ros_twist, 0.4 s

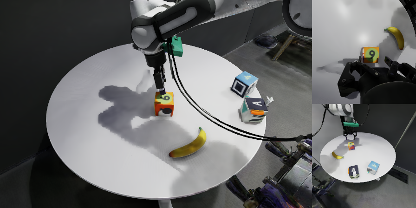R 694 35 125, -25 -11 -96, -74 67 12, 84. Camera 215 473 679, 55 -45 -70, -64 -77 1

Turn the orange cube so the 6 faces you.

twist: {linear: {x: 0.000, y: 0.001, z: -0.038}, angular: {x: 0.02, y: -0.01, z: 0.03}}
gripper: {position: 0.084}
